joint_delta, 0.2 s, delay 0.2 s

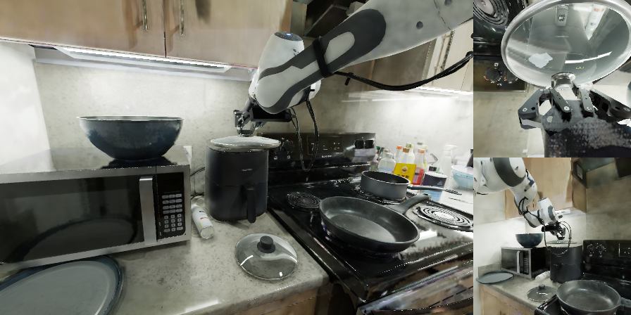R joints 13 21 -5 -92 -15 153 24, 808 111 313, 67 -4 -74, 5 100 0, 47. Camera 158 442 386, 88 -41 -24, -41 -91 3

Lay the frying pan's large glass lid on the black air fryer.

R437658561736576456368460
